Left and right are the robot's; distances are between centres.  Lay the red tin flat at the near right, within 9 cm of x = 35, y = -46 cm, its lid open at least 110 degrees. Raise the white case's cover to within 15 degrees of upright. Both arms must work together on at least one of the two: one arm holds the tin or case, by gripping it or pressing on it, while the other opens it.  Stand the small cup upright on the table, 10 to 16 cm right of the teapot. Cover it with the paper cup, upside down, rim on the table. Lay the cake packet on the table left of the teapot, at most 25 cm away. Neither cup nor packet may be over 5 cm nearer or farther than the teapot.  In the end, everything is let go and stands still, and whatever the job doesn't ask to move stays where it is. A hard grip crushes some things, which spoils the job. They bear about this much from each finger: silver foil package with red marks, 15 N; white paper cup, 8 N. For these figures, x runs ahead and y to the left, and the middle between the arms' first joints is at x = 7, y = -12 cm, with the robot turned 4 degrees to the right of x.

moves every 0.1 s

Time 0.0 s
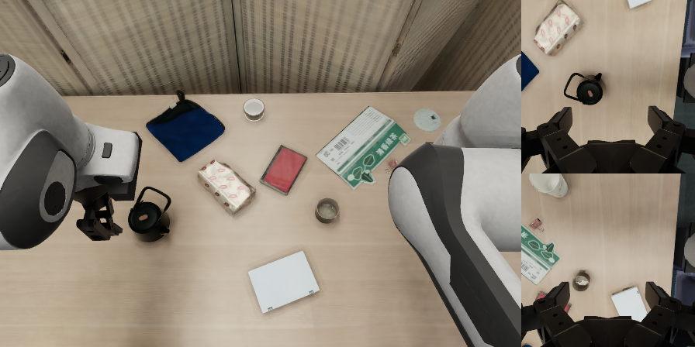C565 R562646300500600499495499400085e557561183 L437645303503600499499499400085e432562187

R495510504500504500500 L508510508498504501500
R490520509500508500500 L515520516497509502500
R487527512500509500500 L521527523496510502500
R488525512500509500500 L519524523496510502500
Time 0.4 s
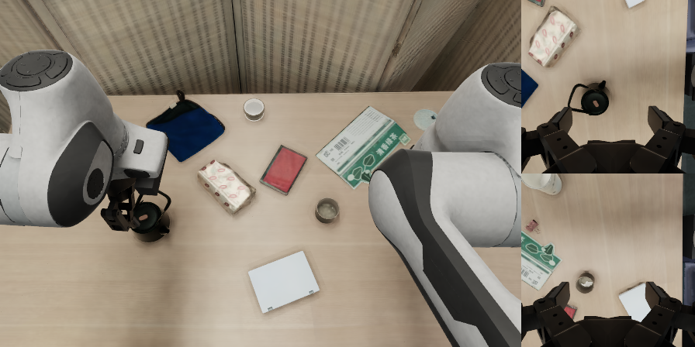C565 R558654303500600499484499401085e556559188 L443653309501600495488495401085e432557198

R489522511500509500500 L517520520496510502500
R488523510500509500500 L517521520496510502500
R488525511500509500500 L518524521496510502500
R489524511501509500500 L517524521497510502500
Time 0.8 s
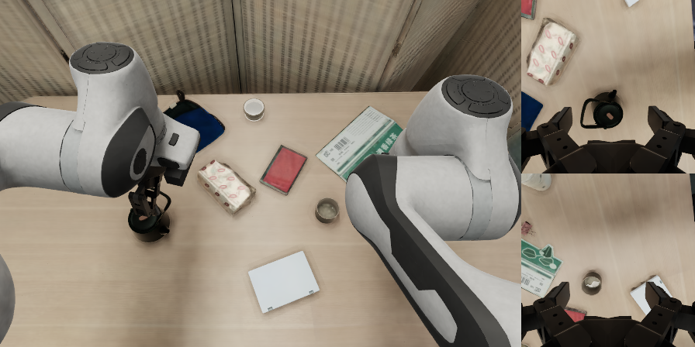C565 R553663308500600499471499404085e555556197 L451663316497599489473489404085e434554215

R489523511501509500500 L518522521497509502500
R488523511500509500500 L518522520496509502500
R488524511500509500500 L518523521496510502500
R488524512500509500500 L518524522496510502500
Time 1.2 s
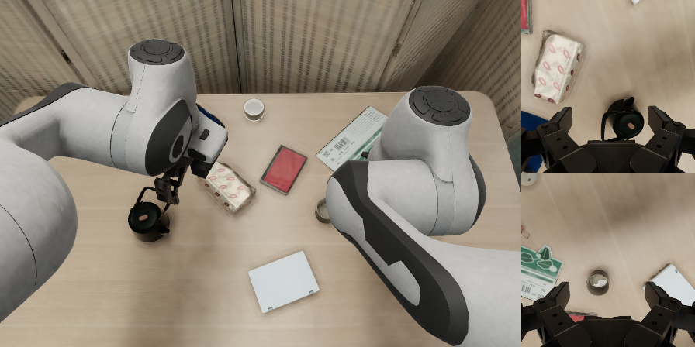C565 R548673312500600499458499409085e554554207 L458673324492599485460483410085e437554232

R488524511500509500500 L518523521496510502500
R488523511500509500500 L518522521496510502500
R488523512500508500500 L518522521497510502500
R488523512500509500500 L518523521496510502500
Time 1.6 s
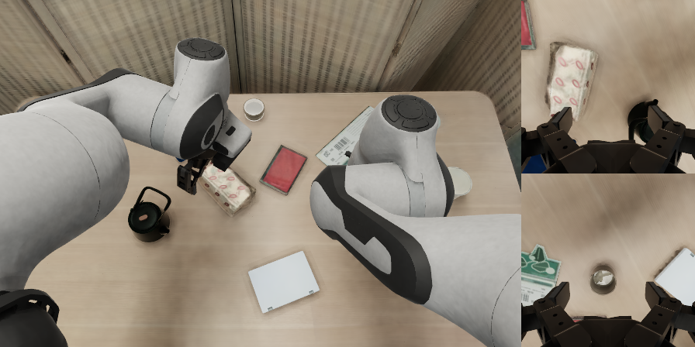C565 R543683316499600499447499416085e554554219 L466682332487597481447477418085e441558248

R488524512500509499500 L518524521496510502500
R490522511500508499500 L517522520496509502500
R494514507500505500500 L511513512498505501500
R496510506500504500500 L508509509498504501500
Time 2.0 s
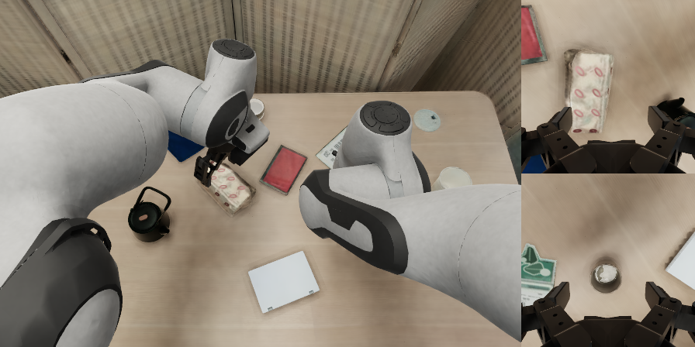C565 R540690320500600499438499421085e554555230 L472690338483596479439473425085e445564260

R496509505501504500500 L506508509498505501500
R493512505500504499500 L509511510498505501500
R495511505500503500500 L508511509498504501500
R497507505500503500500 L504506506499503501500
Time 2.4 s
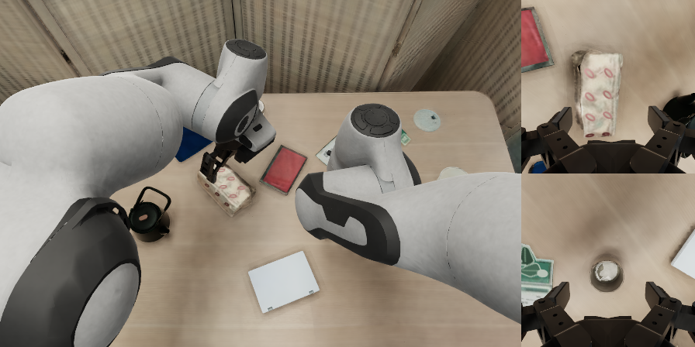C565 R538694322500600500434499425085e554555234 L475694342480595478435470430085e447567265

R498505504 L503504505
R498505502500502500500 L504505505499502501500
R497505503 L504505505
R497506503500502499500 L505505505499502501500
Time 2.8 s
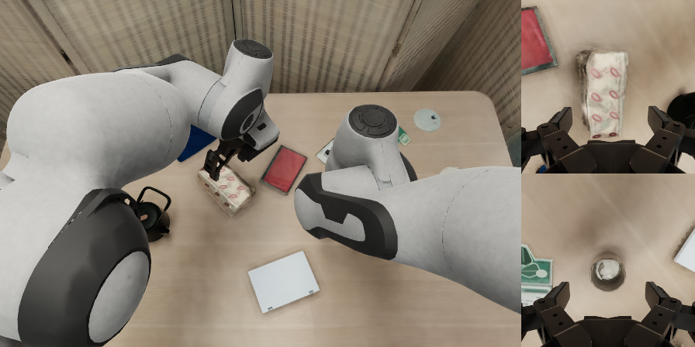C565 R537696323500600500432500427085e555556237 L476696343479595477434469432085e448569268

R497506503 L504504504499502500500
R498503502 L502503502
hold
hold
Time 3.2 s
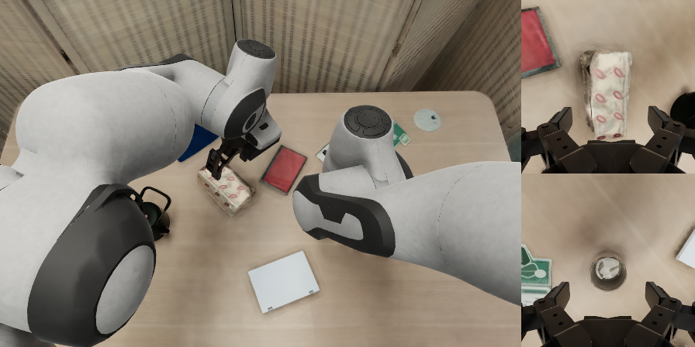C565 R536697323500600500432500427085e555557239 L477697344479595477433469433085e449570269

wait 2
R500511500 L496514497
R500522500 L493528493
R500522500 L494529494
R501521501 L496523496
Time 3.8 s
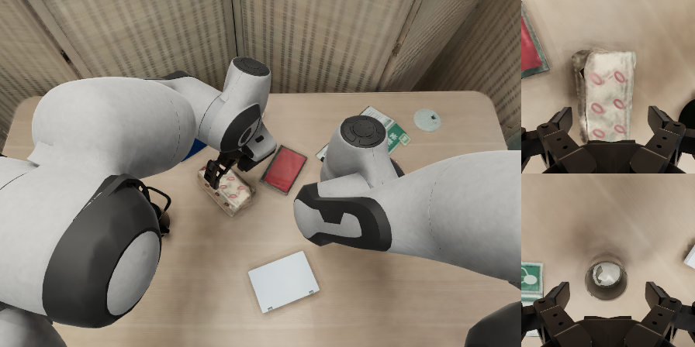C565 R536704323500600499432499427085e555558245 L475705342479595476432468433085e449572272

R500519501 L496517497
R499521500 L495518495
R500518501 L496518496
R501508502 L499508499
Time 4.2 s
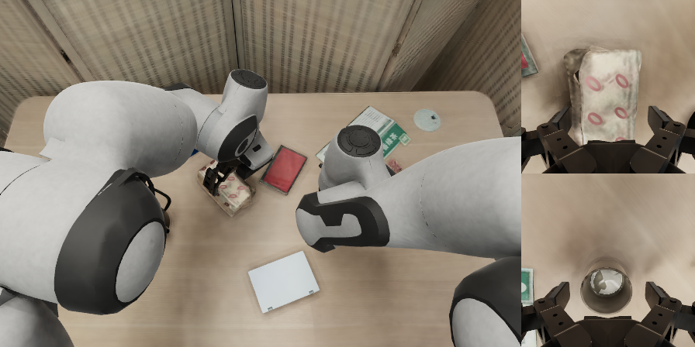C565 R536711323500600499431500427085e556561251 L473712340479595476432468433085e449574274

R501505501 L499504500
R500503500500500500460 L499503500501501501466
R500502501500500500460 L499502500501501500466
R500501501500500500460 L500501500500500500469
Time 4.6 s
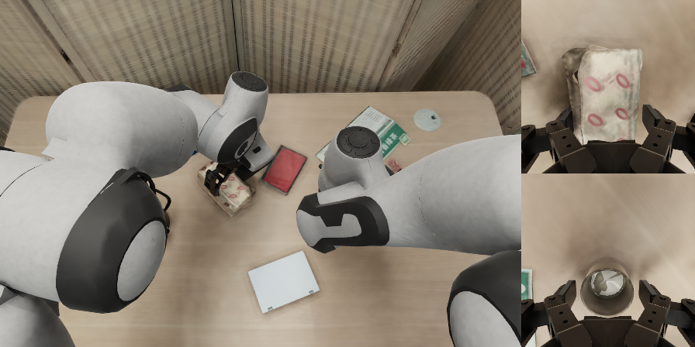C565 R536712323500600500431500427066e556562252 L473713340478595477432469434068e449574274

R500501500500500500469 L500500500500499500478
R501501500500500500479 L500500500500500500487
R501501500500500500486
R501501500500500500486
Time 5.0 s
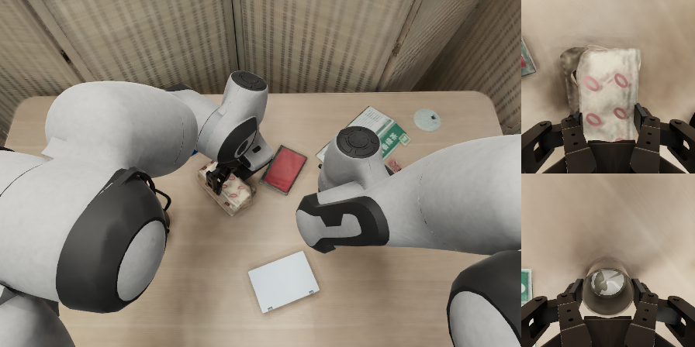C565 R536712323500600500431500427054e556561251 L473713340478595477432468434051e449574274

R501501500500500500486
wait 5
R500486500 L501485499
R500471500 L501470499
R500473499 L500472499
R498488498 L499487499
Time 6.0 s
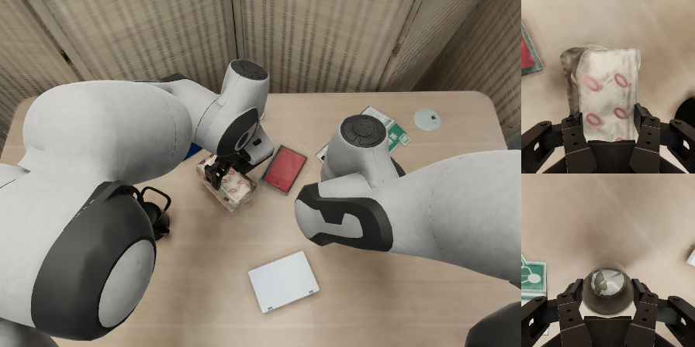C565 R537704323501600500431500427054e555558245 L473705340478595478432469434051e448570270

R498504498 L499504499
R499502500 L500503501
R500496501 L499495502
R499497500 L499494501
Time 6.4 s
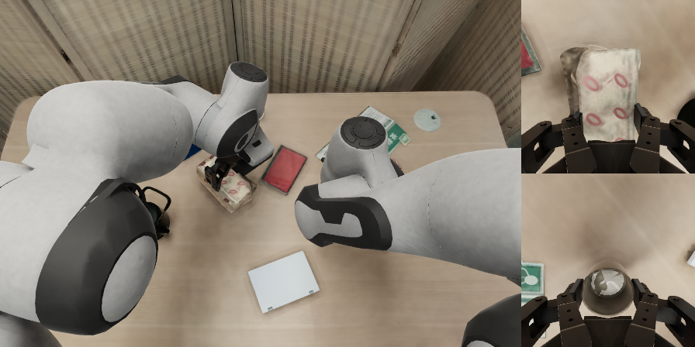C565 R536705323500600500431500427054e556559246 L473706340478595478432469434051e448571271

L500498500
hold
hold
hold
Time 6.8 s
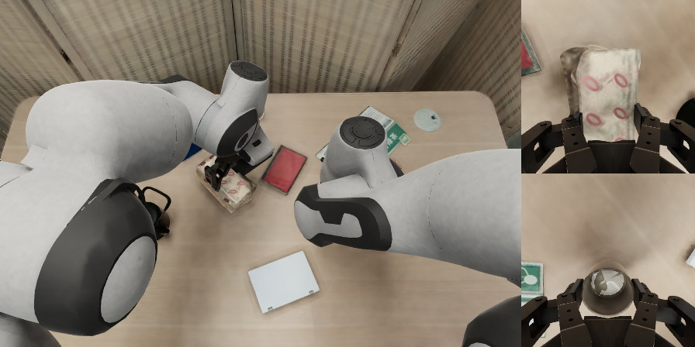C565 R536705323500600500431500427054e555559245 L473706340478595477432469434051e448571270

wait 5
R491494499 L500485500
R482489499 L500470500
R475485498 L499458499
R484489498 L499473498
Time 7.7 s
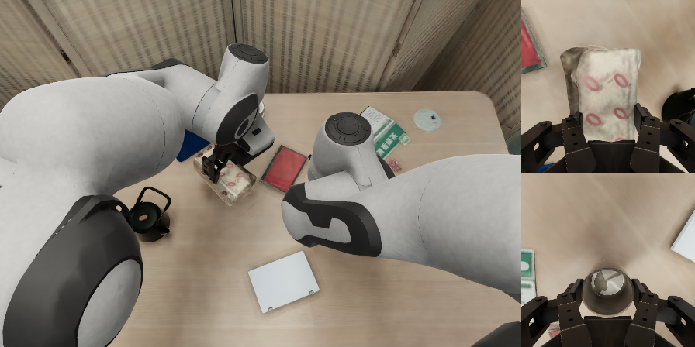C565 R529701323500600500432500427054e554558243 L473694341478595477432469434051e447567265

R483492498 L493481496
R477490498 L487479495500499500500
R475490498 L487474496
R476491497 L480482492500498500500
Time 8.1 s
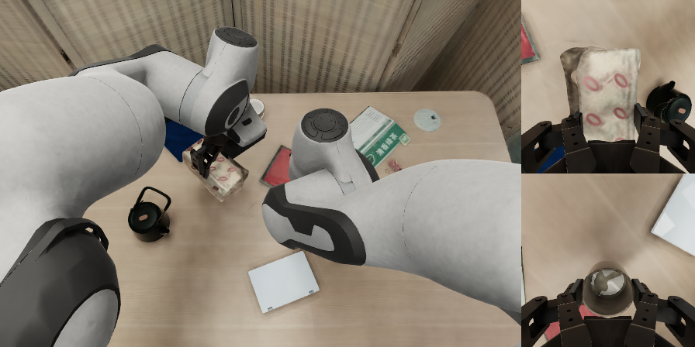C565 R520697322500600500432500427054e552557241 L469685339478595477433469433051e444563259

R480496498 L473497489500497500500
R475496499 L467501489500496500500
R473497498 L467496491501497499500
R477498499 L470498489500497500500
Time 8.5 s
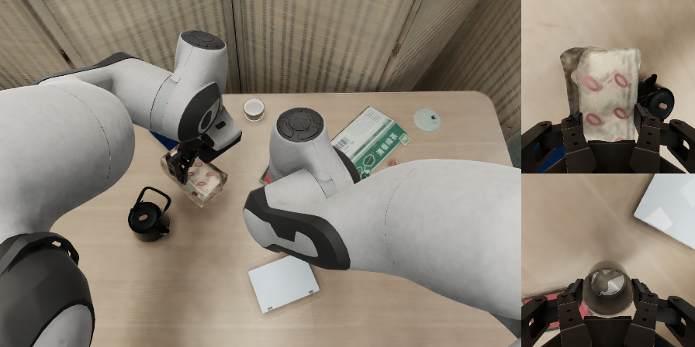C565 R510696321500600500431500427054e550558241 L456684336480595475437468430051e441560254

R476500499 L466502488500497500500
R484500499 L477502492
R484500500 L477499493501499500500
R481500500 L474499491501498501500
